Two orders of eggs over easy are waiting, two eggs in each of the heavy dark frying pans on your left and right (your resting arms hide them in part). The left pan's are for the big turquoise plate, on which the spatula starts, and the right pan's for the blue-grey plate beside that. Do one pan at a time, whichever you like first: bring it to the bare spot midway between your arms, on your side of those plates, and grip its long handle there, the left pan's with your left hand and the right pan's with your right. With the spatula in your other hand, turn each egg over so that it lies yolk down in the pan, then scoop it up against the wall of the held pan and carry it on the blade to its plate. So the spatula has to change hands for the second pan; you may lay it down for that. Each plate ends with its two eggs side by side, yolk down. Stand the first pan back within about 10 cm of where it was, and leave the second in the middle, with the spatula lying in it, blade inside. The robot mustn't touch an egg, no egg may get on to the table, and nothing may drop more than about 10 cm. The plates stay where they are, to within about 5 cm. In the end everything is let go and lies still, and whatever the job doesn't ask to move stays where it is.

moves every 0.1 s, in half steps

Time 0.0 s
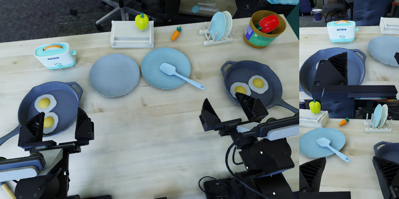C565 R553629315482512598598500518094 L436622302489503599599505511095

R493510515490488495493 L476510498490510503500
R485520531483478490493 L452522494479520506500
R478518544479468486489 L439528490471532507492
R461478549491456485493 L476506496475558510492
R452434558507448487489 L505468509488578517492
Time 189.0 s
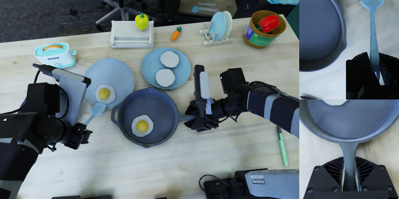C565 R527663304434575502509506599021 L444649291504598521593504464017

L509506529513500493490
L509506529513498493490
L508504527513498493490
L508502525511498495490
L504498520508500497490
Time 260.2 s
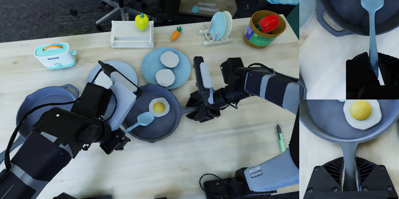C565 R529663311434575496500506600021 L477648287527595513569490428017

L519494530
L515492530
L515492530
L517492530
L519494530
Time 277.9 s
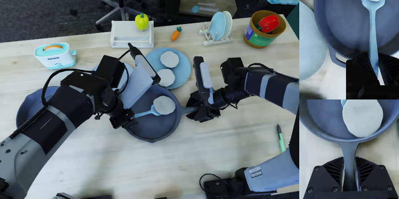C565 R529663311434575496500506600021 L485650302530595504546489412017

L525508512
L525508512
L527508513500498498490
L515512507505498490490
L506518503507498485490
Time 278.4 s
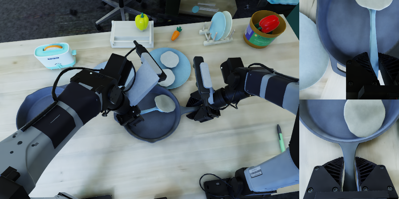C565 R529663311434575496500506600021 L489651305532594507546490412017

L499518494510498479490
L501514490511500473490
L501506492515502469490
L503498492515504469490
L503486490517504465490
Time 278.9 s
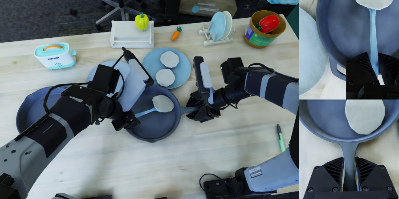C565 R529663311434575496500506600021 L487655304544589512548488413017

L505476490519506464490
L501470488522506462490
L499468486522508460490
L505474484517508469490
L511480485512510479490
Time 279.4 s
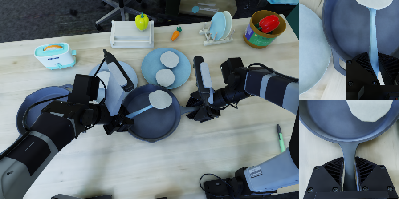C565 R529663311434575496500506600021 L484653304558579521547488413017

L517484486509510485490
L516488483507508489490
L512492483505508490490
L510494481503506492490
L507494485503506494490
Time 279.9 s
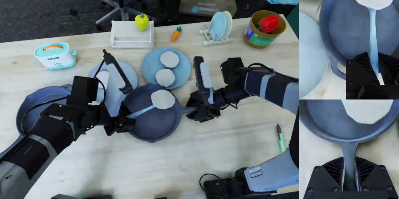C565 R529663311434575496500506600021 L486651303562576521544489411017

L505496490
L502498496
hold
hold
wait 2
L480484498496488504490
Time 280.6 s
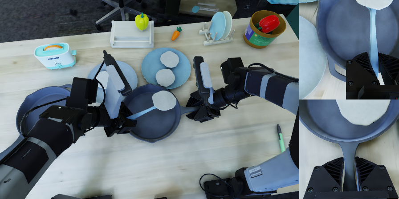C565 R529663311434575496500506600021 L487650302563575521543489410017

L460468498491476507490
L446456497487466509490
L438454496483460512490
R500490500500500496490 L436460498480458516490
R500482500501500492490 L436466498478458518490
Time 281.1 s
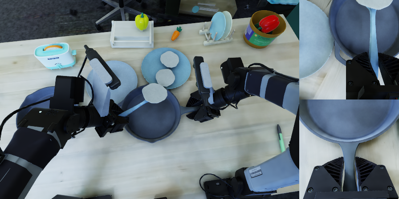C565 R529663311434575496500506600021 L480642303558576529556488418017

R500476500501502488490 L436480498478458518490
R500468500501502486490 L438488498478458518490
R501468492501502486490 L440494498478458520490
R501472486501502488490 L440492500480460520490
R502478478499502490490 L441488505482460518490
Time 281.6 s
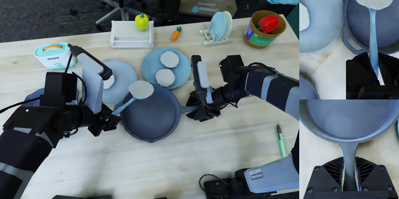C565 R529661311437578497500504600021 L473640303547583531572485432017

R501480470499502494490 L439488506484458519490
R501484464496502496490 L441490509484458519490
R500486458 L441490511484458521490
R497488464 L443490513484460521490
R497490468 L443492513484460521490
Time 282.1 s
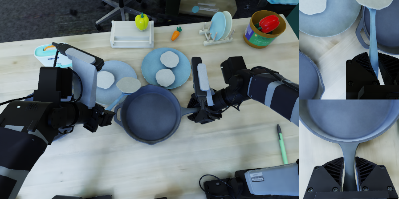C565 R529659308439579499502503600021 L466638305536587534584486447017

R496498474496500502490 L449502511480464520490
R496504476496498504490 L453512508478468520490
R496510476495498506490 L461520506476476520490
R498514478497498508490 L468522503476482520490
R500518480497498508490 L474520504476486520490
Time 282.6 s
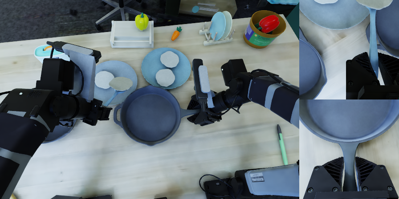C565 R529661307437578499503504600021 L463640308528592529590486459017

R498520482497496508490 L476520502478490520490
R497516486497494506490 L480514500482492518490
R497514486499494506490 L480516498482492518490
R497512486498494504490 L480516498480492520490
R497510486498494504490 L480514500482492518490
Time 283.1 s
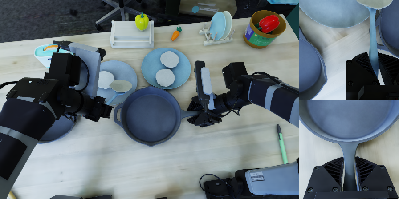C565 R529662307436576499504504600021 L463643309524594522591486461017

R497508486500494502490 L480510498484494517490
R497508488500494502490 L478506494489494515490
R497506488500494502490 L478504494491494515490
R497506490 L478504496491494515490
R499504490 L478504496491494515490
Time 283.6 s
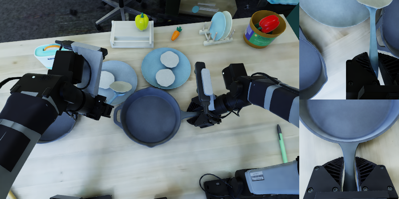C565 R529663306435576499503505600021 L462644309522596520591487462017

R499502492 L480504496493494513490
R500502496 L484504495495496510490
R500500498 L490502495497498506490
L496500498
L500500502
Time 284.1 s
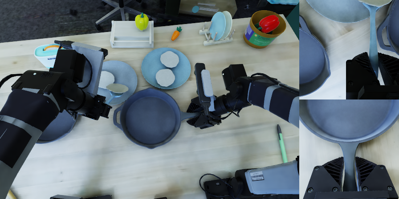C565 R529663305434575498502504600021 L460644308516597517593491464017

hold
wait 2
L506500505496500502490
L509500509490500503490
L511488513481500506490
L507480511475500510490
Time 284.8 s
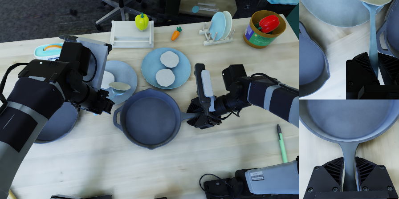C565 R529663305434575497501505600021 L462643311515598513593490463017

L503474506471500513490
L502474498466498515490
L501478490462498517490
L499480486460498516490
L496480482456498516490
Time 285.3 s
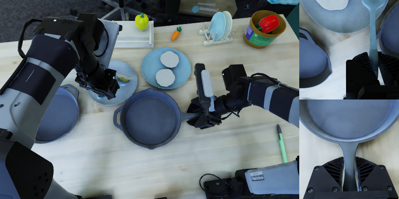C565 R529663305434575497501505600021 L465637320509600500593492464017

L496480480456498518490
L491488467462498515490
L486496453471498511490
L481500440475498508490
L481500448481498506490
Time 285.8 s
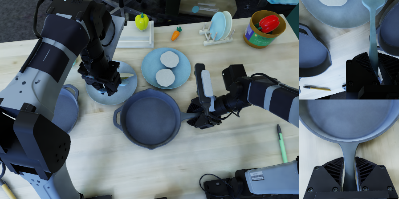C565 R529663305434575497501505600021 L466634320504599488594492466017

L481500450486500505490
L477498446487500505490
L475494439489500505490
L475484441494500503490
L475478445
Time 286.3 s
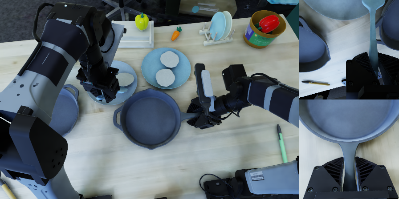C565 R529663305434575497501505600021 L464635315502599483594492466017

L475482447
L471482443502500500490
L469482443504500498490
L472482455506500499490
L477482466510502497490
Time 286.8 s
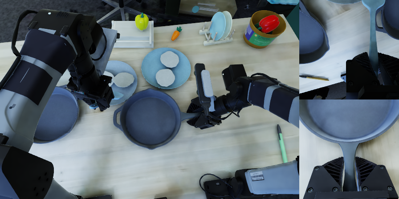C565 R529663305434575497501505600021 L461632307503599485594492467017

L481488470511502495490
L481492470511502495490
L482490472511502495490
L486490477511502495490
L488492477509502495490
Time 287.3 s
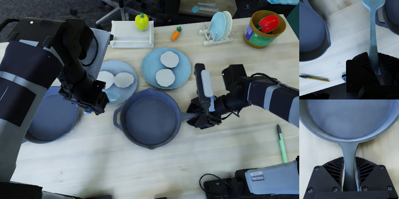C565 R529663305434575497501505600021 L459629303504600491594493466017

L488496475509502495490
L490498479507502495490
L494500483504502496490
L495500489
L497502490
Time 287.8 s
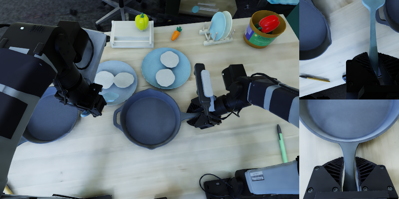C565 R529663305434576497501504600021 L458628301505600494594493466017

L497504488
L497504488
L497502490
L499498494
hold
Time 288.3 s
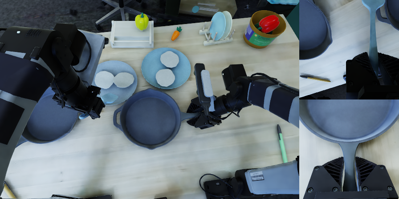C565 R529663305435576497501505600021 L457629300505600494594493465017

L504500498
L504502498
L504502500
hold
hold
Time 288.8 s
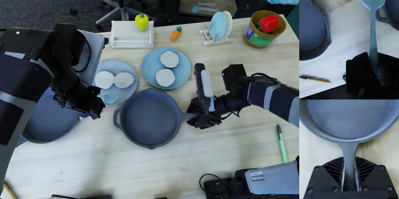C565 R529663305435576497501505600021 L457629300506600494593492465017

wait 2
L522496480511508493490
L544490462521514486490
L544486462521514486490
L557490465528518482490
L565508474532518481490
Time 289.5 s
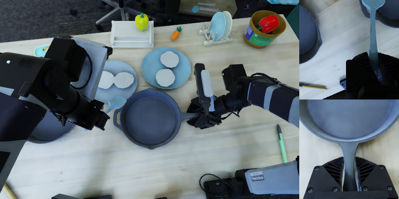C565 R529663305435576497501505600021 L463628291513599505590490457017

L554518481521514486490
L555524489524512484490
L558534501528510482490
L553540497526508484490
L559540495528510482490
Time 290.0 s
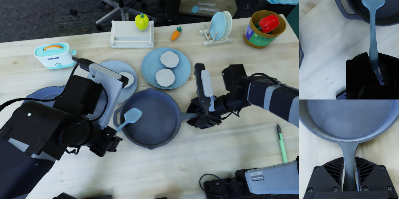C565 R529663305435576497501505600021 L472637282521597513583489446017

L564540506532510479490
L557534509530508481490
L551534517526504482490
L544526528524500484490
L538526528519498486490
